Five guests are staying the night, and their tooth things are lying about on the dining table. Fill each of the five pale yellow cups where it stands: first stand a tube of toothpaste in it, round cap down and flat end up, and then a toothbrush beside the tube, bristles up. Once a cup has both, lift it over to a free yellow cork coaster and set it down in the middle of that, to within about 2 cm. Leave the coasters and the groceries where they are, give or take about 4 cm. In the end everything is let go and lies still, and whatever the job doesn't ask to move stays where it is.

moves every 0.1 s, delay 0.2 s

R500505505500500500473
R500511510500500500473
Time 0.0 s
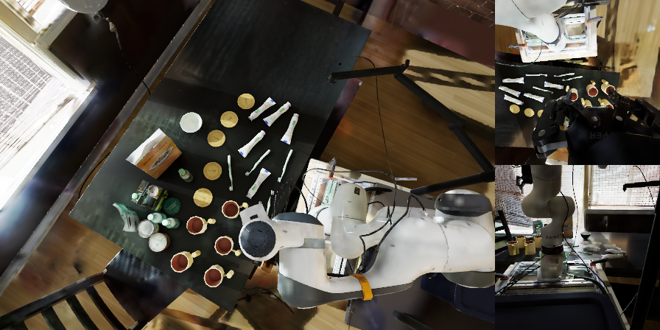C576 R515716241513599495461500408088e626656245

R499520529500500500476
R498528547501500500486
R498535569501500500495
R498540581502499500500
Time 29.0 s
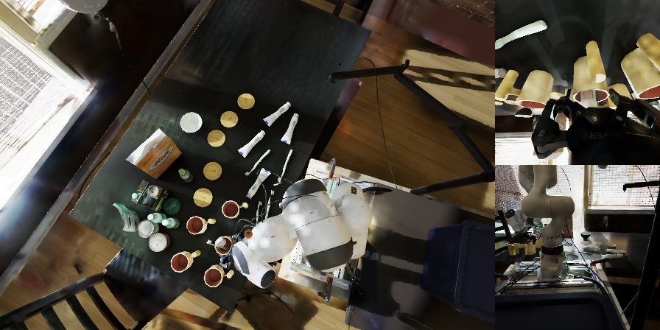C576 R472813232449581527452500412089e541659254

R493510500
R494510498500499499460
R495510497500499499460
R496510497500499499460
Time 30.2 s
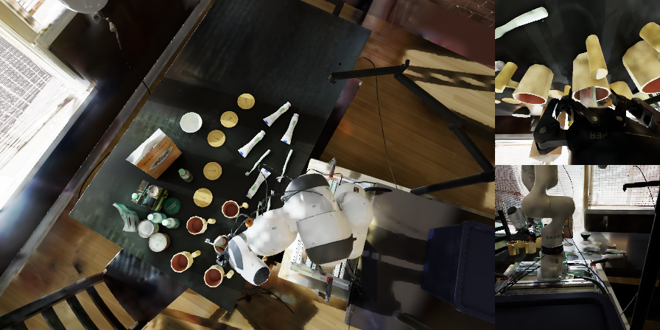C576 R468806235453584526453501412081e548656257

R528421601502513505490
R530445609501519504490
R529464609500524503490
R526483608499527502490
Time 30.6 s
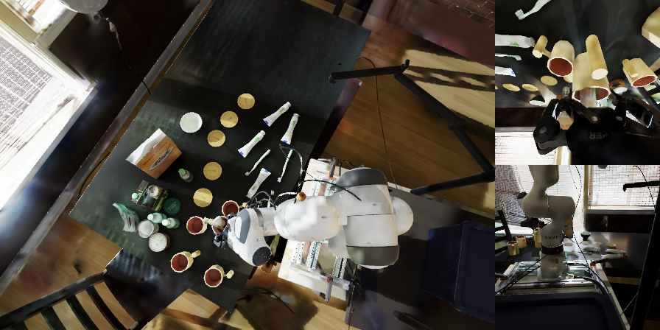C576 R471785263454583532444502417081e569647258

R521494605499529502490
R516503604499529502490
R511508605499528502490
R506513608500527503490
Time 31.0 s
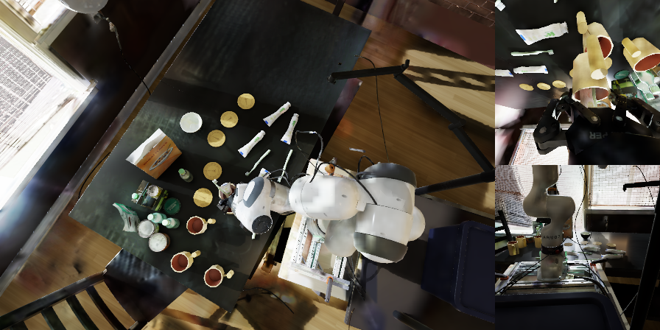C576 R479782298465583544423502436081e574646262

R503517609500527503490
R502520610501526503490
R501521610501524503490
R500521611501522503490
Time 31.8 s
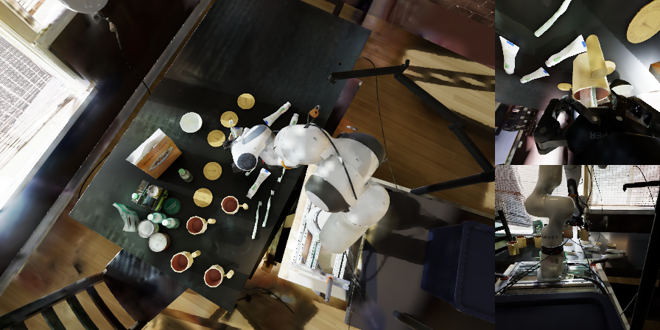C576 R489795368491582556402503481081e556659290

R503513612500516503490
R505511613500514504490
R507510613501512503490
R506516602501508503490
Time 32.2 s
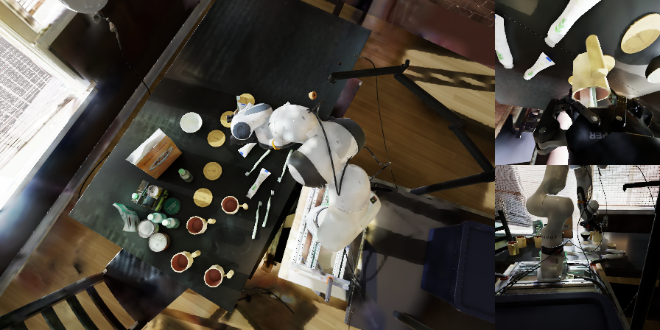C576 R496801401501583556400503498081e552671305

R503522590501505503490
R496525563501502503490
R490524541502501503490
R484512522502500503490e489524510
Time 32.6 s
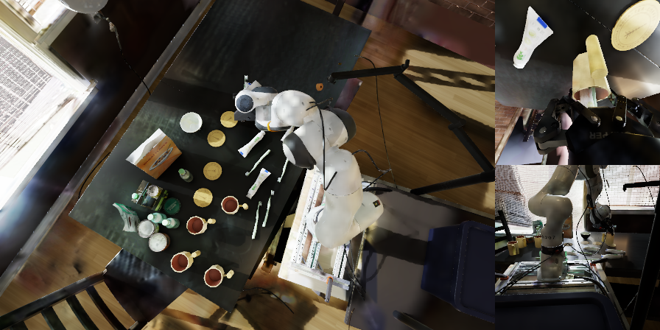C576 R502810425505583556400503504081e552683317

R481499512502500503490
R483495505
R486495503
R487495502
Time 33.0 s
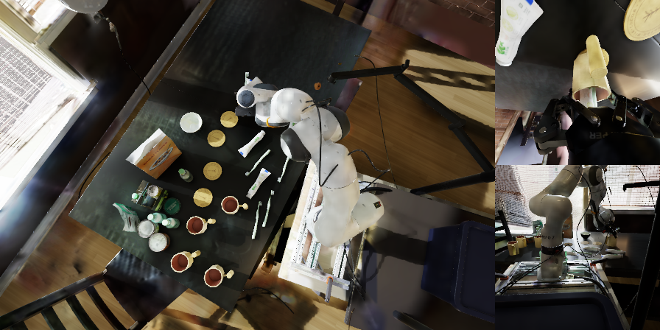C576 R501812429503583556400502504081e552689321

R487495501
R489495501
R492495501
R497495502
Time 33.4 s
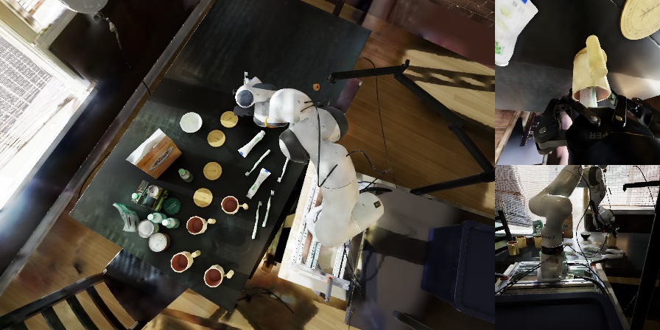C576 R499812429503583556400500504081e551690321

R501495502
R503495503
R504496502
R502497500
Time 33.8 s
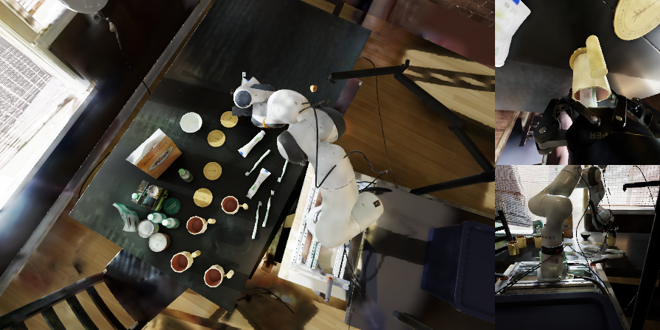C576 R497812429502582557400500504081e549690320

R501498499
R501498499
R501498499
R501498499
R501498499
R501498499
R501498499
R501498499
R501498498
R501499498
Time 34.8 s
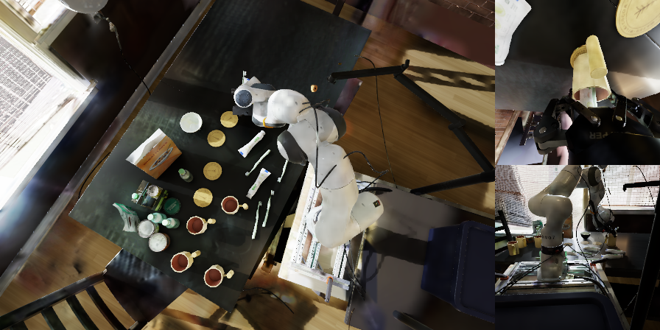C576 R498811430502582557400500504081e549690320

R501500498
R501501497
R501501497
R501502496
R501503495
R501504496
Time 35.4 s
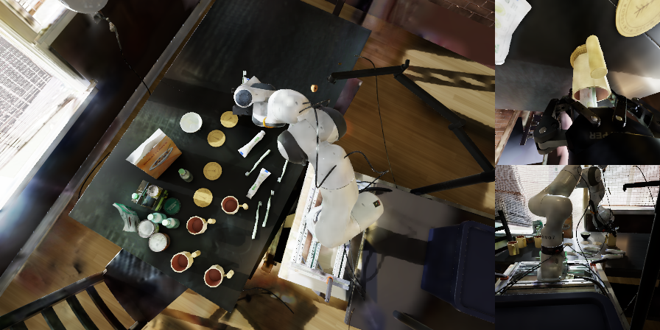C576 R498811429502582557400500504081e550690320

R501505497
R500504498
R499503499
R499502500501500500514
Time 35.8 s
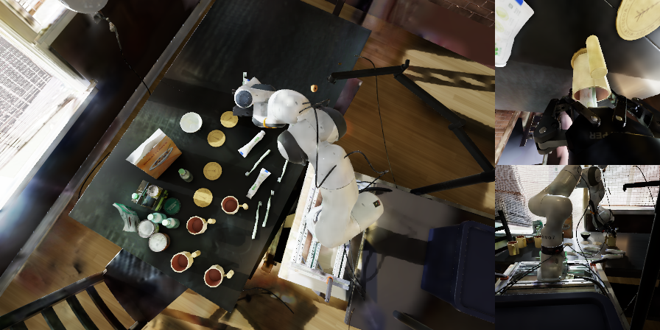C576 R498812428503582556400500504081e550690320

R499502500501500500508
R499496500501500500508
R499490500
R499485498
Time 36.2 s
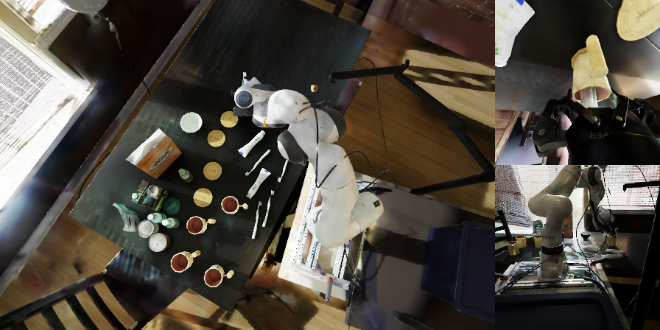C576 R498812428502582557400501503088e550689320

R500482495
R499481486
R498481477
R494490460499504501500
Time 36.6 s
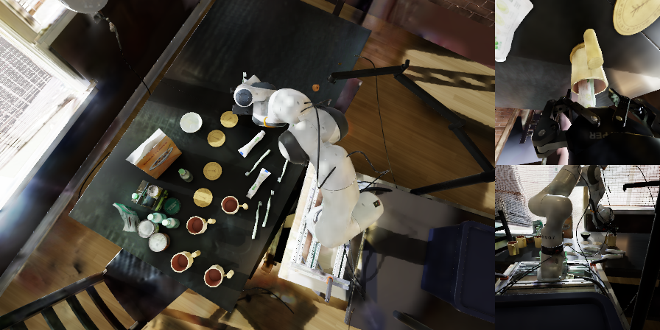C576 R497806429501581558400499503088e550686318

R492499445500507502500
R500505438500516504473
R511506439500523505473
R536498451499531505476
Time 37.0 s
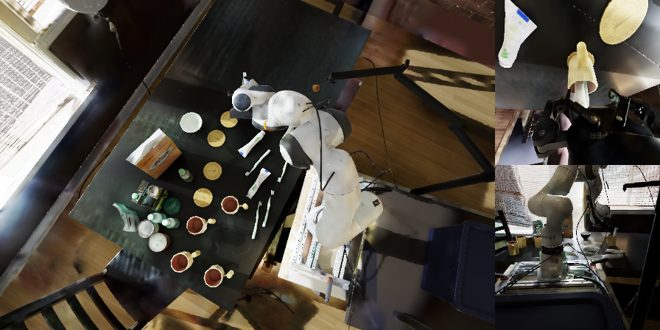C576 R493805417500582557400495507086e549680313

R555490463498535506486
R578486475495541504500
R592485481492545503500
R592497486490543500500
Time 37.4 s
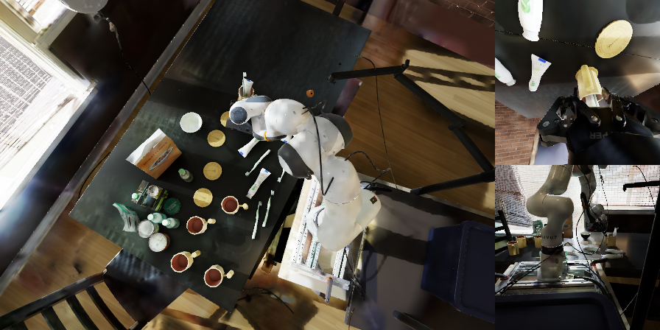C576 R504805405512584553408490537062e549673307

R587510488489539498500
R567527489490527497500
R549540491492516497500
R528540493494508498500
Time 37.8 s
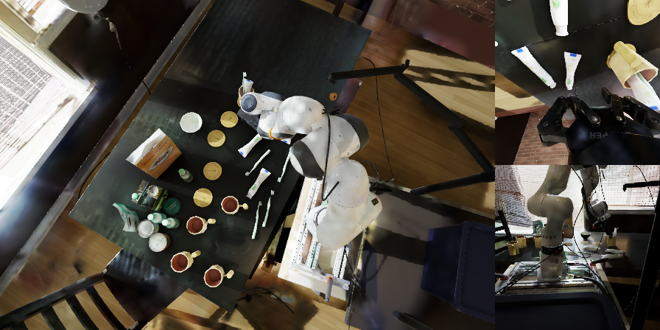C576 R531804403531587538429495571062e555669306

R514538496496505498500e486521514
R503527499498504500500e486517510
R498517503499503500500
R496510505
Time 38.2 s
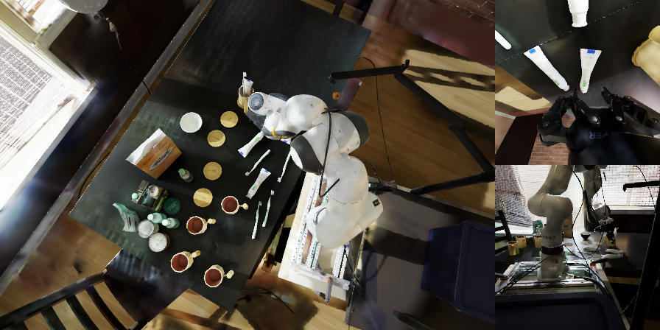C576 R539813400535588531433500574062e556671309

R496507507
R497507507
R498507507
R498507506
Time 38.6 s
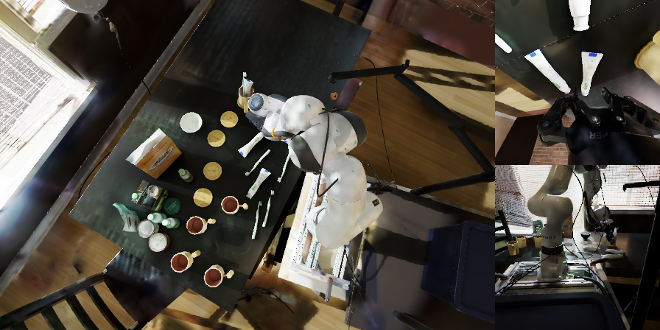C576 R539813400535589531434500575062e555672309

R498506505
R499504503
R500502502
hold
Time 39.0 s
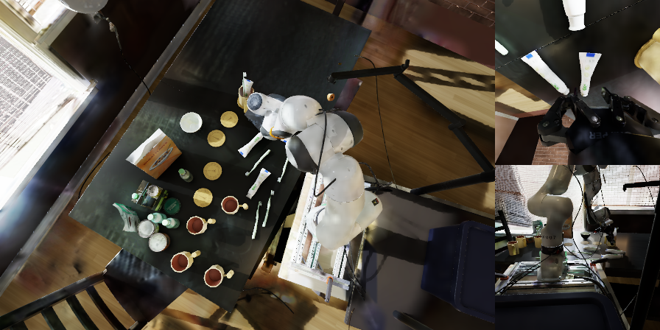C576 R538815401535588531435500576062e553674310

R501498499
R501498499
R501498498
R501498498
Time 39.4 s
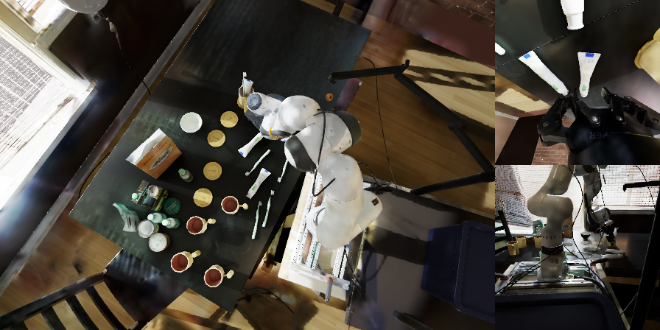C576 R538816402536588531435500576062e553675310

R501498498
R501498498
R501498498
R501498498
R501508498
R501517498
R500535498
R500552499
R499552502
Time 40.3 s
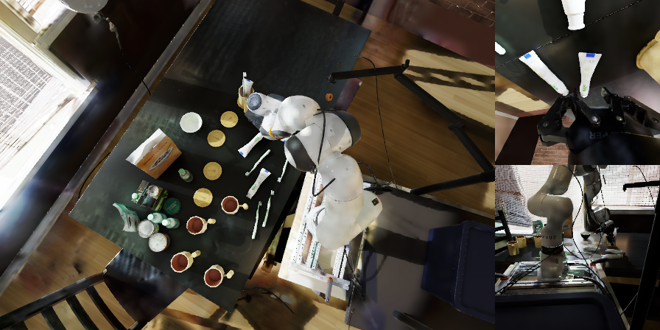C576 R538818401536588530434501575062e552676311

R498545505
R496529508503501500500
R495516509504501500500
R495508509504501500500
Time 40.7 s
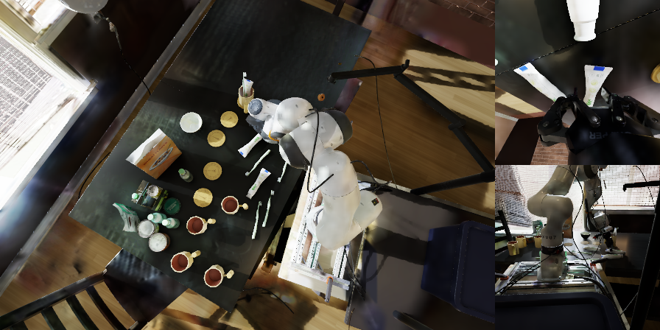C576 R539830399535589528434503575062e549682315

R496505508503501500500
R497505507503501500460
R498506505503501500460
R499506504502501500460
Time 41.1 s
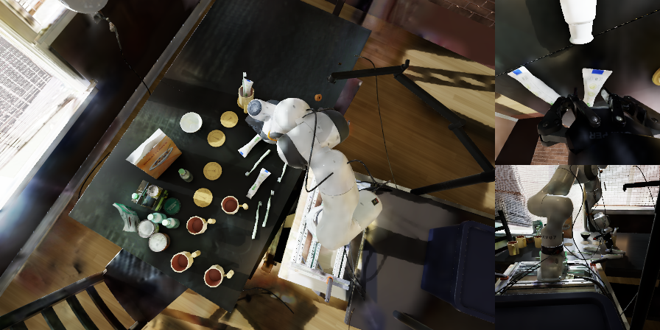C576 R538831400535589529434502576059e548684316

R499505503502500500460
R499503502501500500462
R499502501501500501469
R499495500500500501470
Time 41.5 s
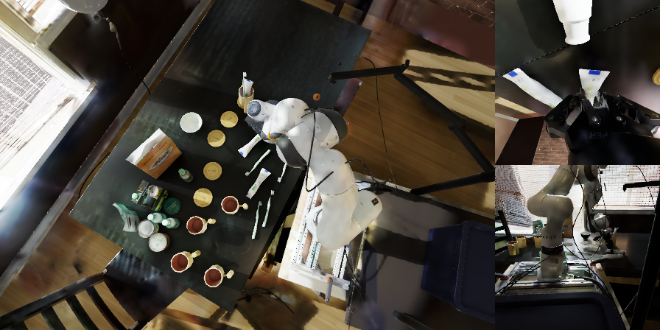C576 R538832401536588530435500576030e548685316

R500489499500500501472
R500469495500500500472
R500450491500500500472
R499430472502499499490
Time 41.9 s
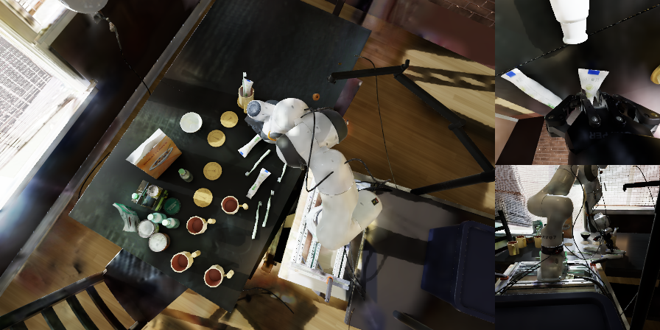C576 R538831402535588531435500576029e548683315

R501417450503499498490
R502414427504498497490
R503415411506499497490
R502421401504498501490
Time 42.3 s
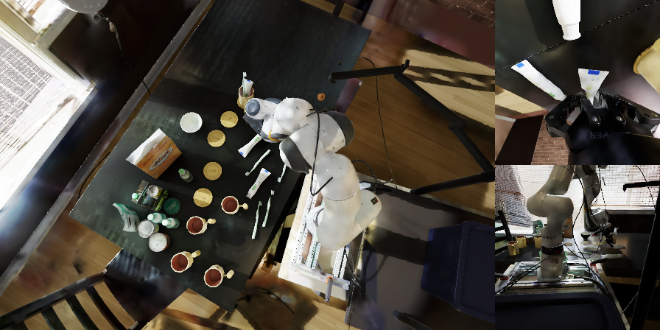C576 R534813395534586537433494574029e552671304

R502426398501497505490
R500432397494496512490
R498436398488495518490
R490444397480493523490
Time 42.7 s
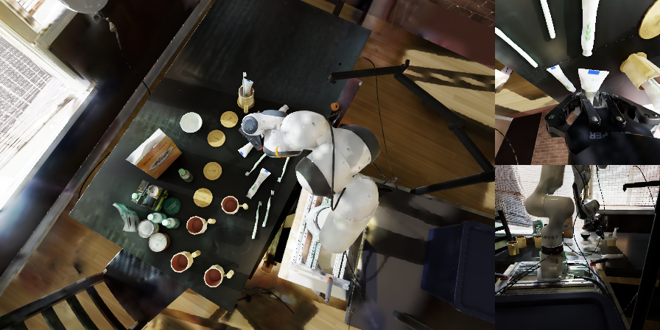C576 R529797374529587541431489572029e561656287

R482450396476491527490
R473459396472490530490
R466466396470490531490
R460474397466491533490
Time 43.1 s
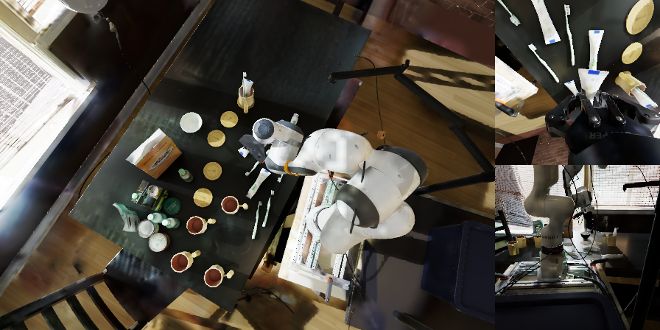C576 R522784349505597522432488572029e580647272

R456479398463491534490
R453482399460492535490
R449484401458493537490e536509529
R447484404459494536490e518508534
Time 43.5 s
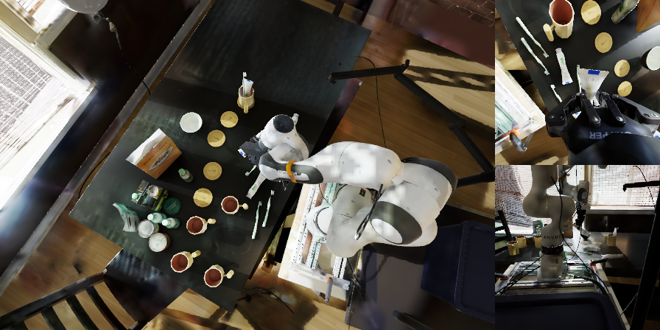C576 R508778323473596488433490574029e593646268

R445484407460495536490
R443485410467496530490
R440487416474498525490
R445495427483498516490
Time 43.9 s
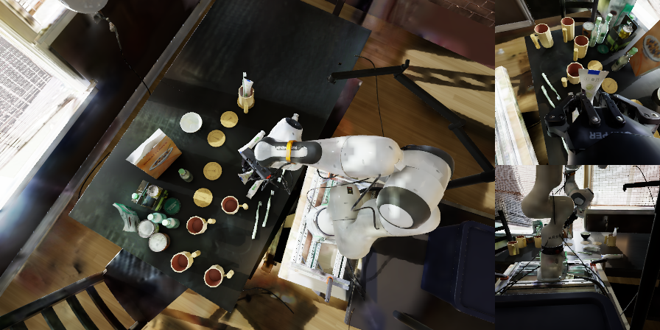C576 R493777297446570454434498575029e593647275

R451502437490498510490
R464507455495498506490
R475509470497498505490
R485505483497498505490
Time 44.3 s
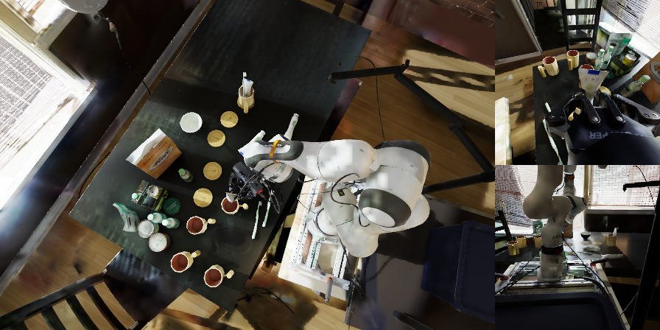C576 R479777278439558446434501575029e582647275

R491500490497499505490
R494495492497500505490
R494491492497500506490
R494489490496500506490
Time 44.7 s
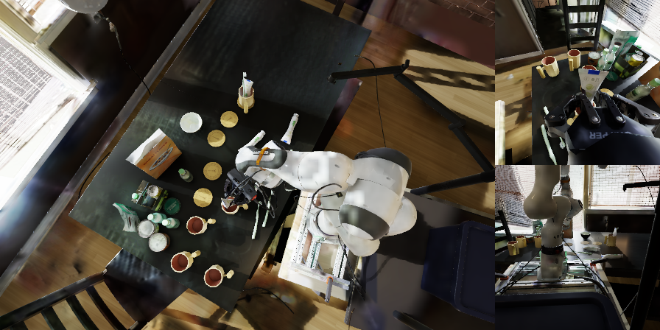C576 R477781277441559446433502575029e572647270

R495489489496500506490
R497491491497500505490
R499494493498500504490
R501496494498500503490
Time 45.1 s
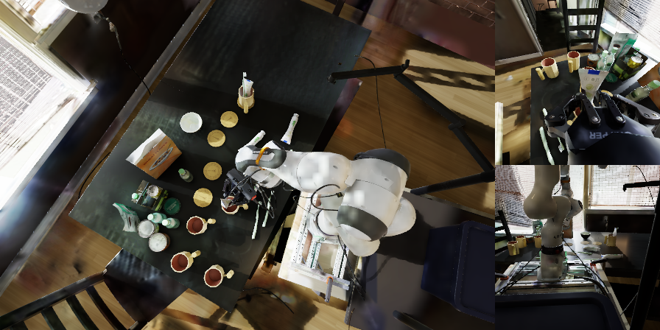C576 R475780275439556445433501575029e572647270

R502497495
R503498497
R502498499
hold
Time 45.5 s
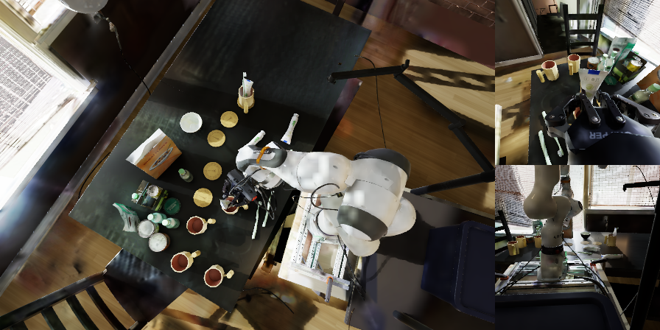C576 R475779274438554444433500574029e572647270

hold
hold
hold
hold
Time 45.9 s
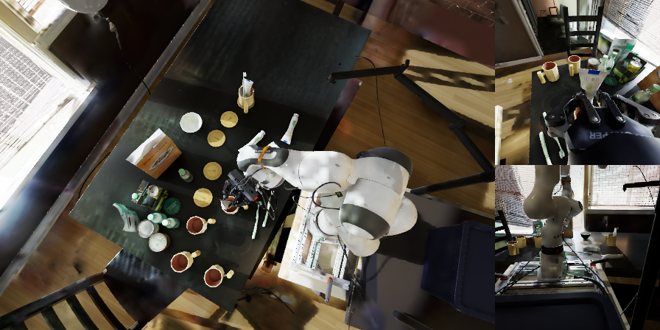C576 R475778274437553443433500575029e572647270

R500502501
R500502501
hold
R500502501
R500506501
R500511501
R498525501499501499490
R497538500497501498490
R497554500498501497490
R497567503501499496490
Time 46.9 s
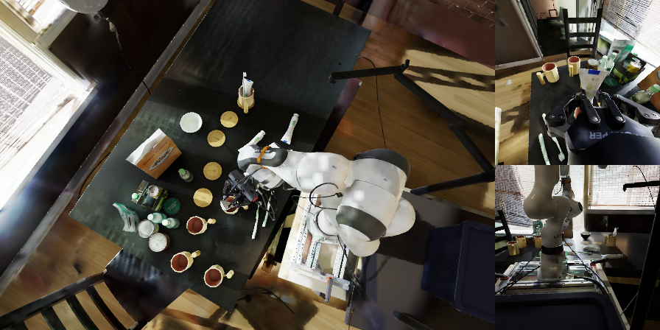C576 R475780273435550443434501576029e566649267

R496569503502498496490
R496566503502498495490
R496553503502498496490
R496540503501498497490
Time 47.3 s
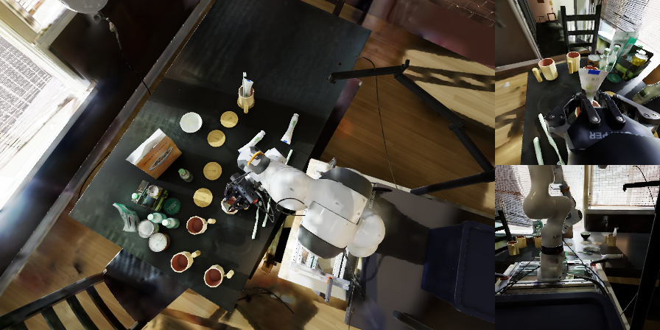C576 R475797272435551444435502576029e545657257

R496524503
R496514503
R496508502499500499530
R496506501499500500530
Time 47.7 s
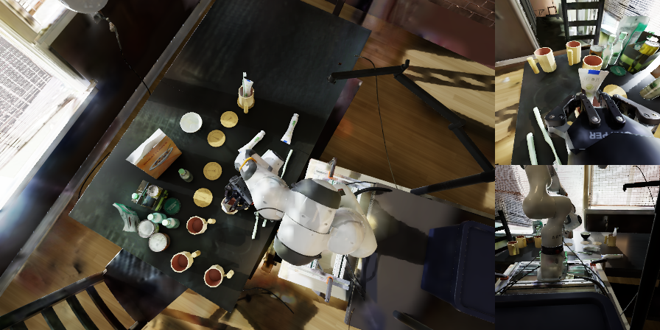C576 R475803273437553443434502575029e536663254

R496506499499500500530
R497506499499500500522
R503504504499500499513
R510502509
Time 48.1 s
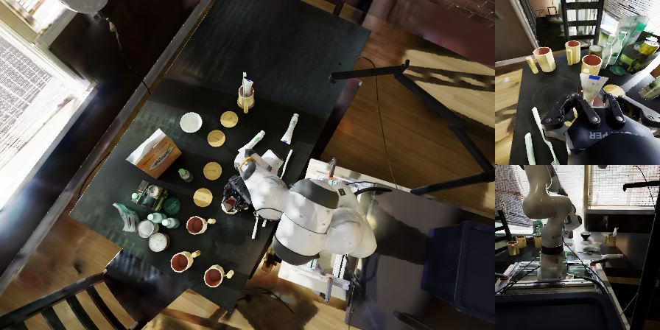C576 R474803273436552443434502575055e535664255

R525495521501497499500
R538488531502494498500
R547482534509481498500
R549478533514470497500e527480517
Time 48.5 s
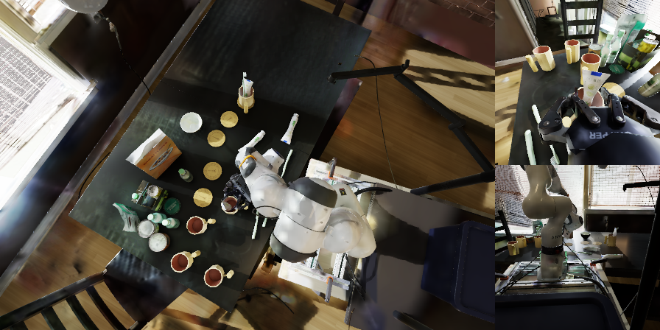C576 R478804278438554443433502574059e535664257

R540478526518460499471e526481511
R532480522520455500471
R527486522521452502473
R526491522521450504484
